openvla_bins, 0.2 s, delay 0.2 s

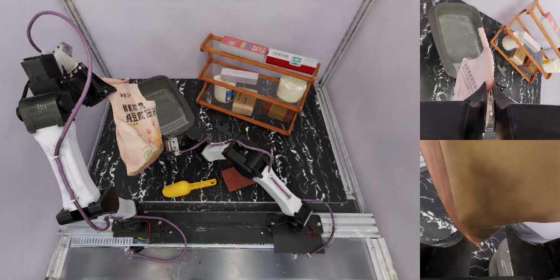R -246 37 943, -95 20 -24, -17 -98 -12, 42. L -297 -152 682, 17 -50 85, 83 -39 -40, 6. Camera 948, -2 -51 -86

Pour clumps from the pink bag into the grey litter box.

131 134 129 110 131 118 110 119 123 144 116 127 115 0
